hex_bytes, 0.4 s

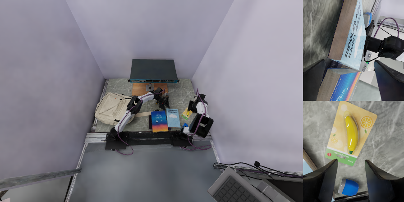R 424 889 419, 11 94 33, 94 1 -33, 44. L 184 912 464, 81 42 -41, 38 -91 -18, 80. Camera 975, 2 86 51, 100 -3 0

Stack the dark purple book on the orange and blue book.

7FB7FF7FF8008008007BF7F283F8F080080080016C
